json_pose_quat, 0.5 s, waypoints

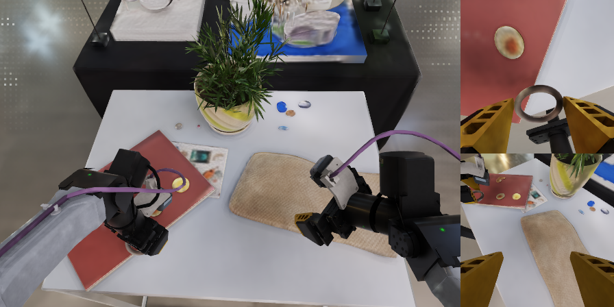R 274 -137 184, 45 58 -68, 79 -62 -1, 92. L 218 225 74, -1 -1 -100, -45 -89 1, 69. Camera 47 -6 728, 51 6 -86, 6 -100 -4
{"right": {"position": [0.274, -0.137, 0.184], "rotation": [0.180, -0.824, -0.400, -0.360], "gripper": 0.092}, "left": {"position": [0.218, 0.225, 0.074], "rotation": [0.004, 0.973, -0.230, -0.003], "gripper": 0.069}}

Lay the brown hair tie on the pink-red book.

{"right": {"position": [0.274, -0.137, 0.183], "rotation": [0.179, -0.824, -0.399, -0.360], "gripper": 0.093}, "left": {"position": [0.231, 0.298, 0.075], "rotation": [0.001, 0.965, -0.261, -0.004], "gripper": 0.062}}
